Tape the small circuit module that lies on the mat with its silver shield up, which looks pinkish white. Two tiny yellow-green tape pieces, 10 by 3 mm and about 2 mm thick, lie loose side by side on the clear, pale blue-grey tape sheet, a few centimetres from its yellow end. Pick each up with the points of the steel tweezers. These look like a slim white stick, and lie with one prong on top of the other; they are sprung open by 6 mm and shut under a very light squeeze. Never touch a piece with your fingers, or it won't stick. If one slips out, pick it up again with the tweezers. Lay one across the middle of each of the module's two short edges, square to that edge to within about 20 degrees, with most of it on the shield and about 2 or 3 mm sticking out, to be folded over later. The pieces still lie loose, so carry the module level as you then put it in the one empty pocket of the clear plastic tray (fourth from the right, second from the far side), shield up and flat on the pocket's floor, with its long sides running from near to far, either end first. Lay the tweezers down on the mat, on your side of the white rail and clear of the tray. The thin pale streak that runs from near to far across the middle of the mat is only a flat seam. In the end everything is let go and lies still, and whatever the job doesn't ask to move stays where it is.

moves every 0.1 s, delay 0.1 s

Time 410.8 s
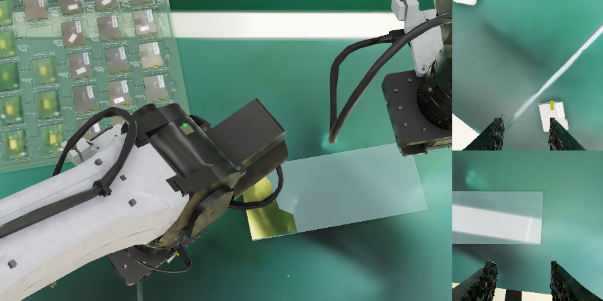C570 R551685321501600498598500519041 L484700299480598504574513566035

L514500505512483499500
L512500506511487499500
L511500507510490499500
L511500508509492499500
L510500508507495499500
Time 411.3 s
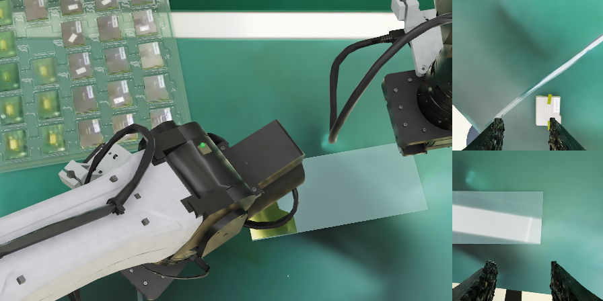C570 R551685321501600498598500519041 L485700298479597507562508578035

L510500508506498499500
L510500508506500500500
L510500508506500500500
L510500508505501500500
L508502507504501500500
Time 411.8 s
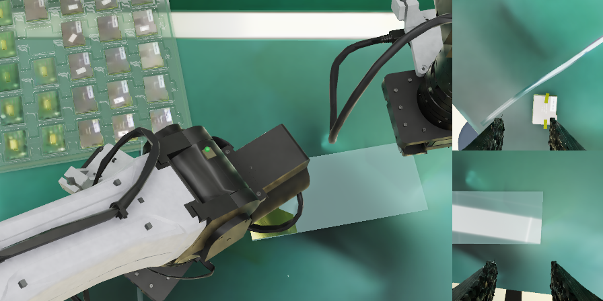C570 R551685321501600498598500519041 L487699299479597511560504580035

L505504506
L503505503
L503503502
L502501501
hold
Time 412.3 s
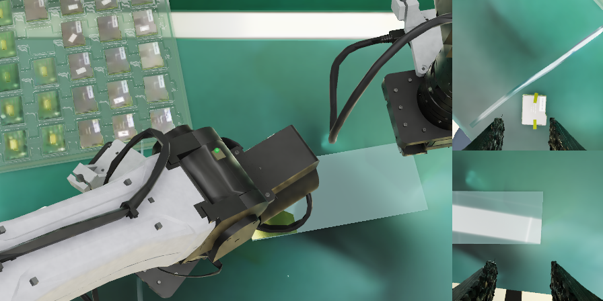C570 R551685321501600498598500519041 L488700300478597512560503580035

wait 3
L501503501
L501507503500500499500
L502512504
L502515504500501499500
L500515501
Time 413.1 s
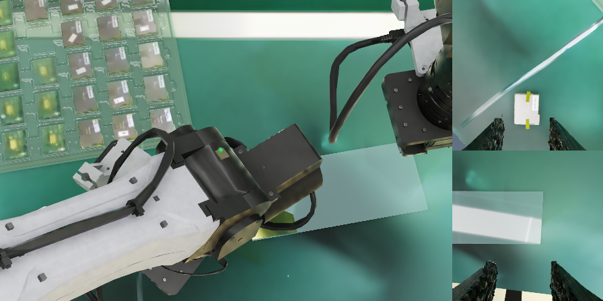C570 R551685321501600498598500519041 L490702302480597514560501580035

L497515499
L494515498
L493516497498502502500
L493516497498502502500
L493515497498502502500
